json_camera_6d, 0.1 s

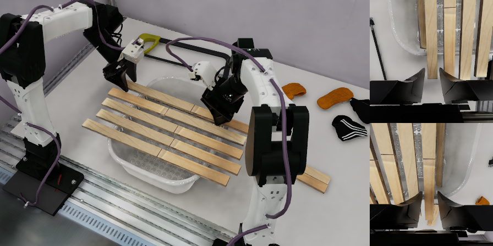R 99 -24 988, -44 36 82, 44 -71 55, 38. L -167 -126 1075, 61 69 40, -46 71 -54, 41. Camera 904, 0 -63 -78
{"right": {"position": [0.099, -0.024, 0.988], "rotation": [-0.783, -0.602, -0.153, 0.441, -0.713, 0.545], "gripper": 0.038}, "left": {"position": [-0.167, -0.126, 1.075], "rotation": [0.650, -0.145, -0.746, -0.456, 0.711, -0.535], "gripper": 0.041}}

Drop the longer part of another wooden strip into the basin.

{"right": {"position": [0.100, -0.022, 0.990], "rotation": [-0.783, -0.604, -0.150, 0.442, -0.710, 0.548], "gripper": 0.038}, "left": {"position": [-0.168, -0.123, 1.077], "rotation": [0.655, -0.150, -0.740, -0.456, 0.703, -0.546], "gripper": 0.041}}
